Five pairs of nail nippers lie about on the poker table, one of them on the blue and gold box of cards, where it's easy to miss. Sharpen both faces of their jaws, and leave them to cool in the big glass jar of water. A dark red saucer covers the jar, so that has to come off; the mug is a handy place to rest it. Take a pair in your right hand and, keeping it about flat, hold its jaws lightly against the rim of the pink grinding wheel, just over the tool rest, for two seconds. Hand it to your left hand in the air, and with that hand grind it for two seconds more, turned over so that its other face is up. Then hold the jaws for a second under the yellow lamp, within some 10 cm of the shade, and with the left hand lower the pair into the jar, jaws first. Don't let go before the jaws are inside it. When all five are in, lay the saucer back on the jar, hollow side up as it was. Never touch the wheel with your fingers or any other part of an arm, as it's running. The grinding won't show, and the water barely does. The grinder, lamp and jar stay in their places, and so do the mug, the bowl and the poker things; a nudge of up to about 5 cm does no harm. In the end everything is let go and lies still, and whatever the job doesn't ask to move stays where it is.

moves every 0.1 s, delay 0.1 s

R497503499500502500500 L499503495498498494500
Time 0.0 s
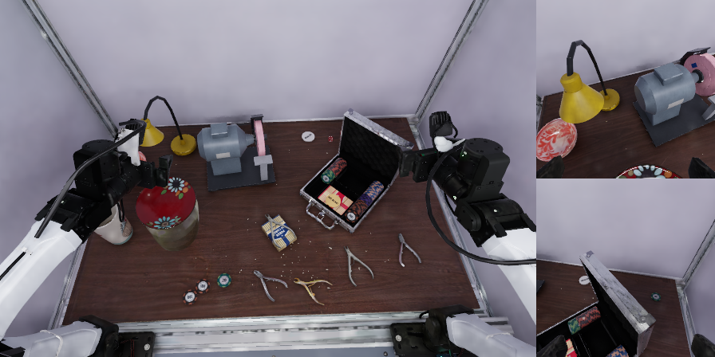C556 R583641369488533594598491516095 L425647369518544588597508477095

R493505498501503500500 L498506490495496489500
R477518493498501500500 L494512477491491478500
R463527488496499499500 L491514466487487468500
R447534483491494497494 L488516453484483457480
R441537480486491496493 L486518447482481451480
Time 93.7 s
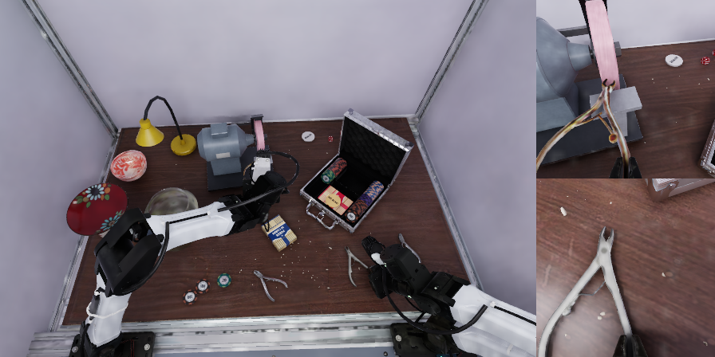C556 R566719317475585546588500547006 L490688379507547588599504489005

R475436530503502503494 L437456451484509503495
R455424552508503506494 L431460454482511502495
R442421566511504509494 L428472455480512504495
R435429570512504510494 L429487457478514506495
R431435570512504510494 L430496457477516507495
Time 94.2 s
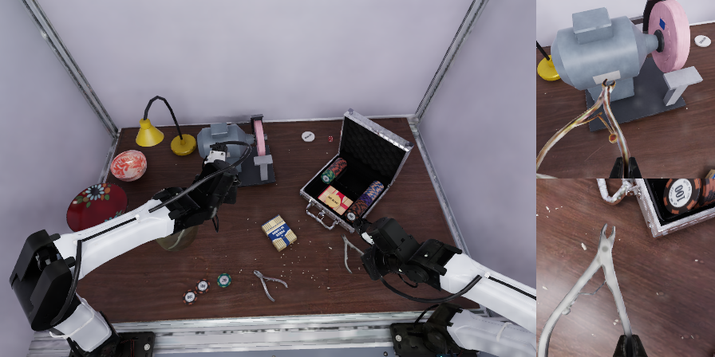C556 R559705325483591537589498546006 L461673368507561579599505487005

R427439569513505510494 L432499462478516507495
R424439570514505510494 L434497466480516505495
R422444568514505510494 L447498476486514503495
R422448565513505509494 L460501483491512501495
R420452565513505510494 L483504485495511500495
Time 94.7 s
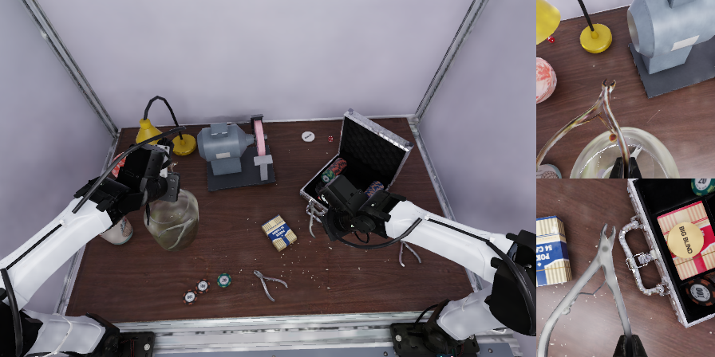C556 R535694345485592537590497544006 L429668364505575566598508484005

R419455564513504510494 L499506486496510499495
R430462563513503510494 L510503486498510498495
R441467560513502510494 L513499487499509497495
R460470548512502510494 L512498487499507497495
R473469539513502510494 L512497488500507497495
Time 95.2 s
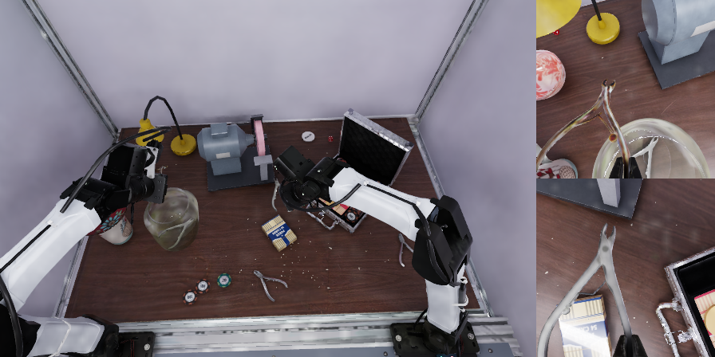C556 R511692363485591538590497543006 L423671363506577563598508481005

R483466529513502510494 L512496488500506498495
R484462525513502511494 L512496488500506498495
R483461524514502511494 L511496489500505498495
R482461524514501511494 L509498491500504498495
R482463523514501511494 L508501494499503499495
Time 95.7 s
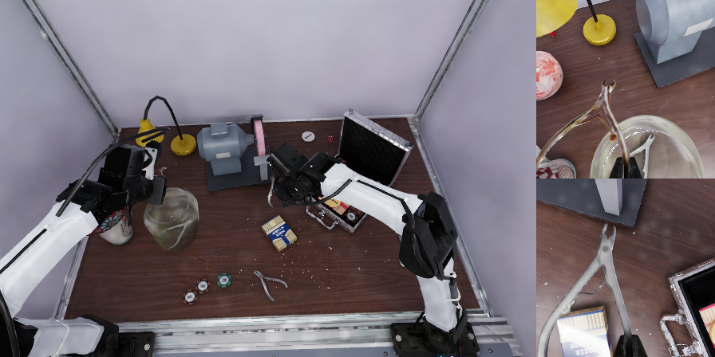C556 R509693366486592537590497542006 L424669361509577564597507478005

R483463523514501511494 L504503497
R483466522513501511494 L502502500
R486471518511501509494 L500502501
R489477514509501508494 L500502502
R492482510507501506494 L500501502
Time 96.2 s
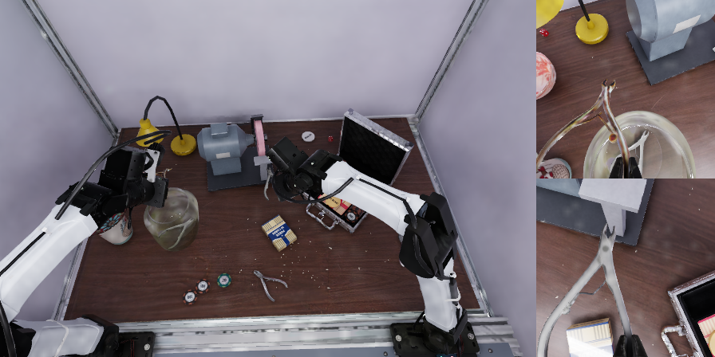C556 R506688370481588544591499542006 L426669360511577563597505476005

R495487506504500505494 L500501502
R498490502503500503494 L500501502
R500492500
R500495498
R501500497
